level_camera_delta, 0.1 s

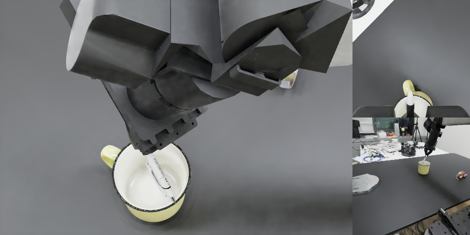R -39 416 182, -46 85 26, 74 21 63, 8. Camera 557, 0 89 45, 100 0 0

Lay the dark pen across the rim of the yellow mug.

R496497492475518503494
